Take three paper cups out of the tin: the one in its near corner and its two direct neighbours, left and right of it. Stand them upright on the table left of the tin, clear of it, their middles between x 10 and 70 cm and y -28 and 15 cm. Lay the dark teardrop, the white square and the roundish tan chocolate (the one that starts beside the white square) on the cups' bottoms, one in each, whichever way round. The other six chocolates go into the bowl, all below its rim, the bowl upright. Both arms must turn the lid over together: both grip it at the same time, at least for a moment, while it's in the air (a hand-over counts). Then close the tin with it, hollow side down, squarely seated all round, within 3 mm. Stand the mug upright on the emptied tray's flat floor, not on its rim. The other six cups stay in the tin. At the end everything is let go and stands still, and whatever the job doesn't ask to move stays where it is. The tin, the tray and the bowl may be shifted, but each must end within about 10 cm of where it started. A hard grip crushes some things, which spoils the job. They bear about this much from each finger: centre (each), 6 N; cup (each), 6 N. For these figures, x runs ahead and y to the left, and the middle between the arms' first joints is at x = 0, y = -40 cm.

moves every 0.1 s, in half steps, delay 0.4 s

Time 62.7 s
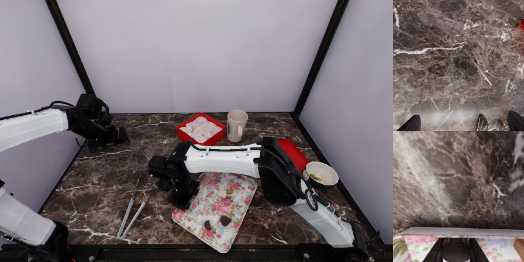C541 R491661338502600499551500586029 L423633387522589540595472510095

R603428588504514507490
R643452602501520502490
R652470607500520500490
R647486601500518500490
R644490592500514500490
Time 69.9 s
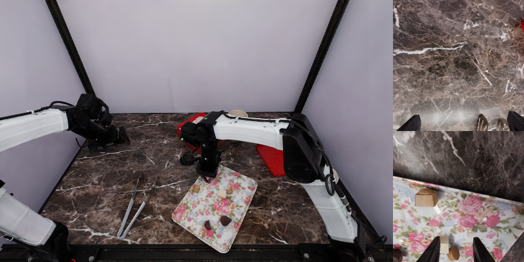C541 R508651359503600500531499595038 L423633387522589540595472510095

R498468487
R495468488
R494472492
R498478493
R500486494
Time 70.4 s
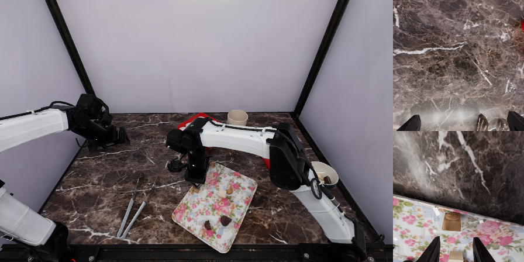C541 R502652356503600500528499596038 L423633387522589540595472510095

R499490496
R496490499
R496492501
R496492501
R496492501
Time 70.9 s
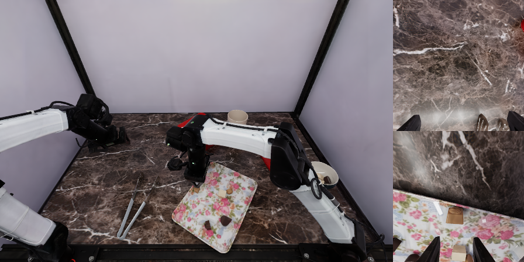C541 R502649355503600498530501595038 L423633387522589540595472510095

R498492501
R498492501
R498492501
R498492501
R500494500
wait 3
R500504500
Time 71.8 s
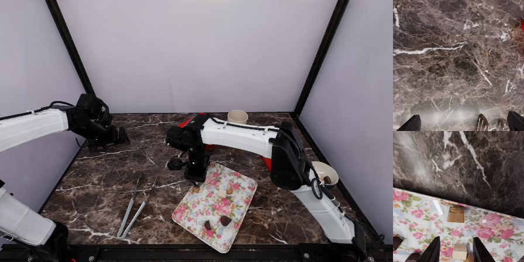C541 R502648355502600498530501595038 L423633387522589540595472510095

R500506500
R500504500
R500504500
R493524502502500501500
R486546504503500505500
R489562503
R496570501
R498560499500500500500
R501552498501500498500
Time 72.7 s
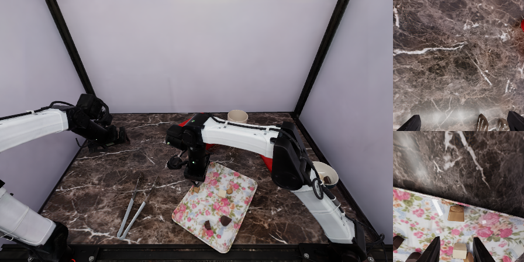C541 R501649355501600499530500595038 L423633387522589540595472510095

R501538498
R505532497
R504526499
R507526498
R509526499
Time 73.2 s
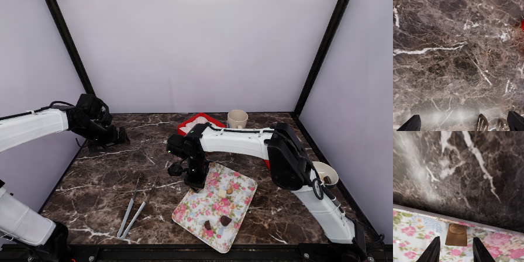C541 R501658355501600499530500596038 L423633387522589540595472510095

R509526499
R509522499
R507520498
R506516500
R504514499
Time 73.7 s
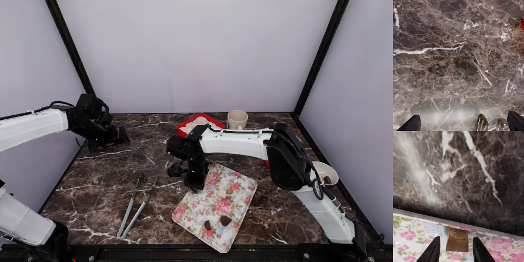C541 R501658355500600500529500596038 L423633387522589540595472510095

R504512499
R502510499
R502506501
hold
hold
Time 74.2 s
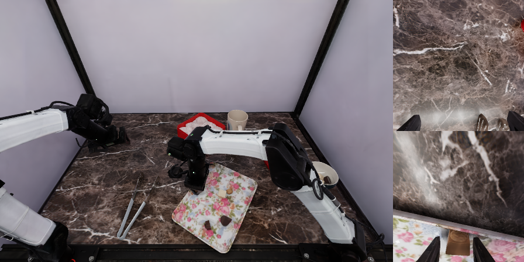C541 R501660354501600499529501596038 L423633387522589540595472510095

hold
hold
R500498500500500500477
R499498502500500500477
R500498500500500500485
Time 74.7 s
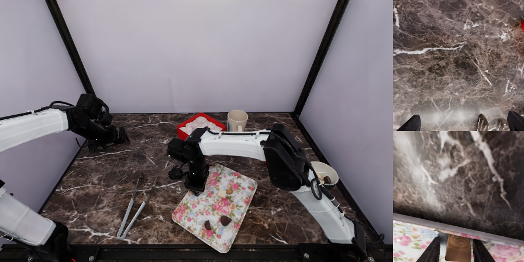C541 R502661354502600498529501596038 L423633387522589540595472510095

R500498500500500500491
R500498500500500500492
R500498500500500500492
R507472496497500497490
R515446492495500494490
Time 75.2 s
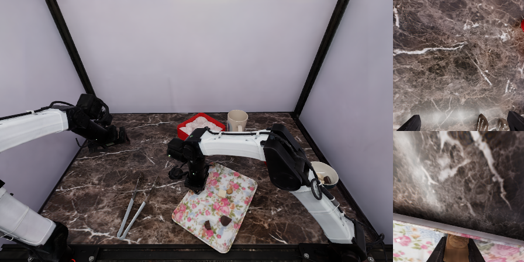C541 R502661354502600499529501596024 L423633387522589540595472510095

R522416504499502498490
R528398519501506502490
R569408542503514505490
R605412566505522510490
R645416582507528511490
R660424586508530509490
R653440580508528509490
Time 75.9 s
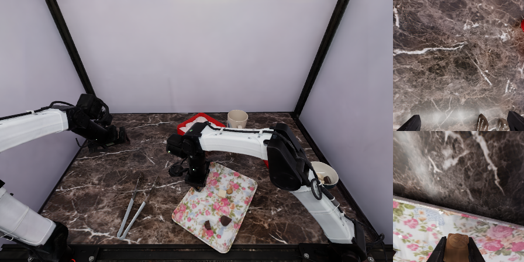C541 R504655354505600497530502595024 L423633387522589540595472510095

R650452571506524506490
R653460559506524506490
R658460552506524506490
R660458536510526509490
R659460526513526512490
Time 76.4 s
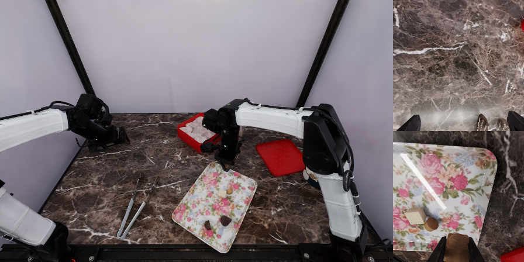C541 R536644370504600495554502584024 L423633387522589540595472510095

R660466505514524517490
R659468492517524520490
R654474474516522522490
R651478462516522522490
R645482456517522520490
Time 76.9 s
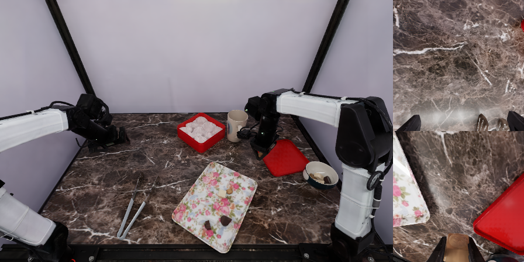C541 R570640377501600496573502568024 L423633387522589540595472510095

R646488454518522518490
R627500468521520515490
R611512479521520513490
R555542504519508508490
R509564524517502505490
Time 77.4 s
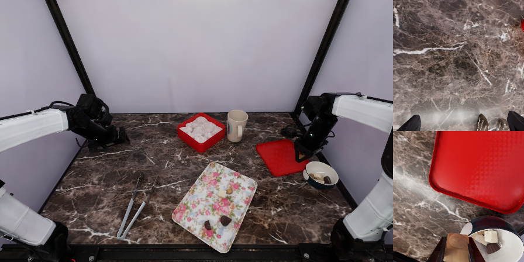C541 R604637369492600502588506547024 L423633387522589540595472510095

R474572523511492505490
R466574517505492506490
R474548515505494506490
R483524514505498504490
R490510514507498504490
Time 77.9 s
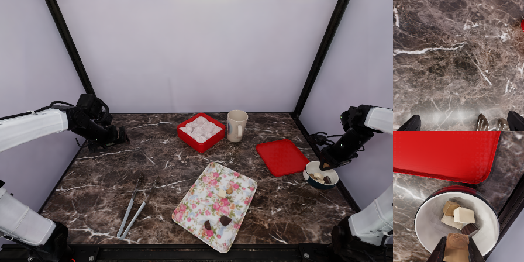C541 R618646365489599508593507536024 L423633387522589540595472510095

R490510512507498504490
R490510512507498504490
R491510510505498504490
R489510507505498504490
R491510503
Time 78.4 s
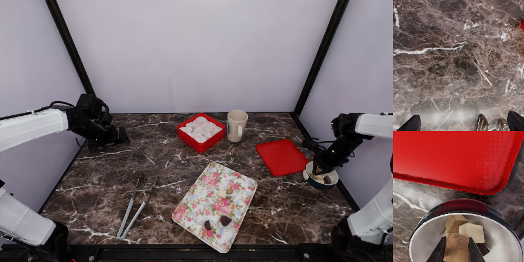C541 R616651365488599507592508538024 L423633387522589540595472510095

R492510498
R492510491
R493508488495500503490
R494508486493500502490
R496506484493500502490
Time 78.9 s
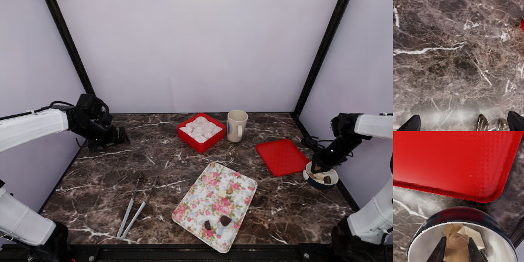C541 R616651368488599512592507539024 L423633387522589540595472510095

R496506484493500502490
R496504486493500502490
R496504486493500502514
R496504486493500502509
R496504486493500502507
R500502492
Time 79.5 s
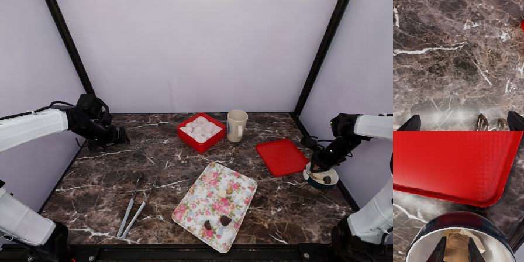C541 R616651369487598513592507539024 L423633387522589540595472510095

R500502492
R500502492
R500502492
R500476479491500501500
R498450466485500502500
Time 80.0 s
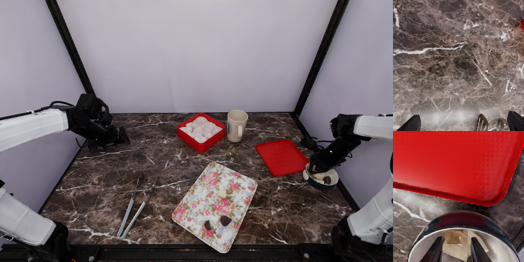C541 R615652368486598512592508539033 L423633387522589540595472510095

R483418472488496498500
R474388496499490491500
R429398533513474483500
R386418551523460480500
R350446546520448481500
R340460545518448482500
R341464542519450485500
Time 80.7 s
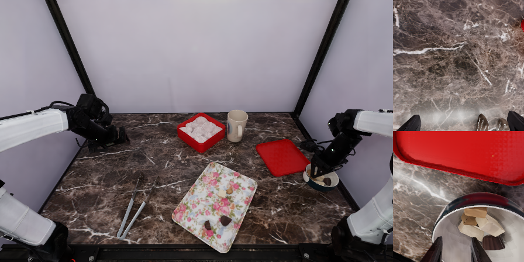C541 R609644361485599497589515542033 L423633387522589540595472510095

R337472534517452486500
R336480509518454489504
R332480495519454493500
R334484475521450500500
R333486466520444508500
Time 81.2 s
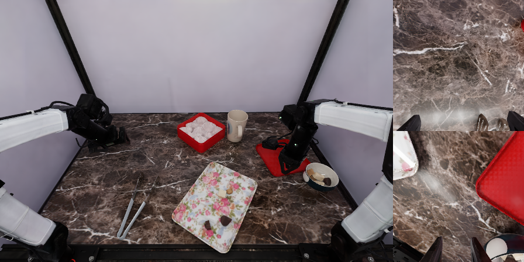C541 R576641361497600491565509576033 L423633387522589540595472510095

R335490450519444512500
R335490444518446516500
R334492435519448518500
R334494428516450522500
R341494426516454524500
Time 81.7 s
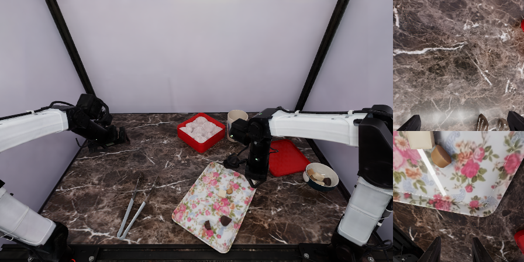C541 R549644348507599490534507594036 L423633387522589540595472510095

R344494428514458523500
R364488446513468525500
R379482463511476524500
R412476492511488524500
R433470509511496524500
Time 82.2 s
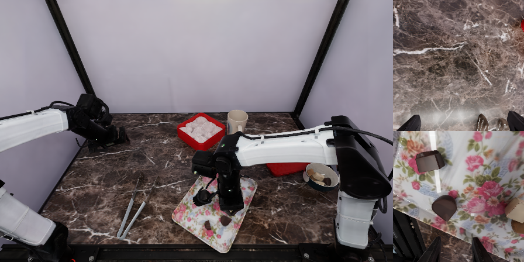C541 R526649327512599493496508600036 L423633387522589540595472510095

R448468520509500524500
R449468522509500524500
R451468523509500524500
R449468522509500524500
R454470520508500521500
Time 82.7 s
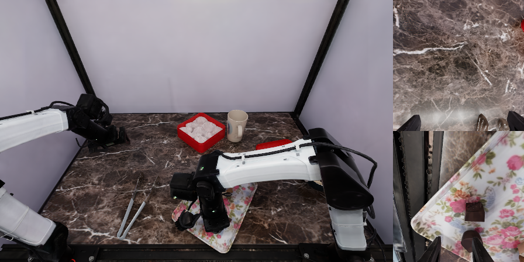C541 R515651317512599495482507598036 L423633387522589540595472510095

R464474516507500519500
R480482511505500512500
R492488506502500507500
R499488504
R501490502
R501492502
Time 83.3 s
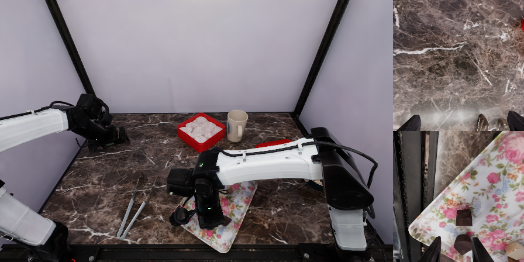C541 R510649319504600498481503598036 L423633387522589540595472510095

hold
R503502497
R503504497
R503504497
R503504497
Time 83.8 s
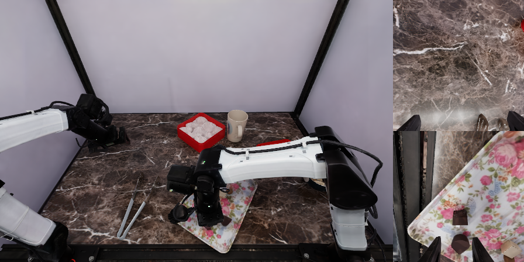C541 R509647320501600499482501598036 L423633387522589540595472510095

R503504497
R503504497
R503504497
R503504497
R502504499
R502504499
R502504499
R497524503500500500500
R491544508501500502500
R493560508
R498570508
R502570507499500498500
R507572504498500493500
R507558504498500493500
R506544502
R505530504
